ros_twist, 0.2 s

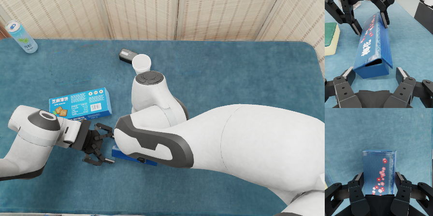R 414 39 52, -36 7 -93, -92 15 36, 55. L 420 150 23, -14 -81 -57, -98 17 0, 72. Camera 245 -27 865, 38 2 -93, 4 -100 0

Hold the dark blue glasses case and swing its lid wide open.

right_twist: {linear: {x: -0.001, y: 0.000, z: 0.002}, angular: {x: 0.00, y: 0.00, z: 0.00}}
right_gripper: {position: 0.015}
left_twist: {linear: {x: -0.001, y: -0.004, z: -0.002}, angular: {x: 0.00, y: 0.00, z: 0.00}}
left_gripper: {position: 0.072}
